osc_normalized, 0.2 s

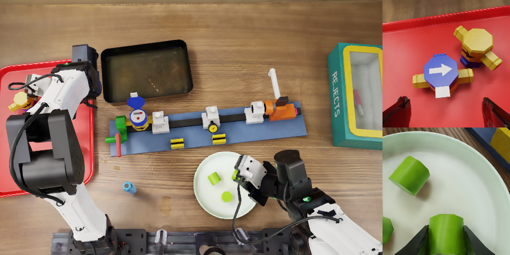R 170 -100 24, 33 62 -71, 88 -47 0, 28. L 353 420 98, -4 79 -61, 100 1 -5, 60. Camera 24 35 906, 31 0 -95, -1 -100 0

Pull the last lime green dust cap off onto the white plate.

[0.000, 0.000, 0.000, 0.000, 0.000, 0.000, 0.64, -0.026, -0.003, -0.025, 0.059, 0.010, 0.036, -0.27]
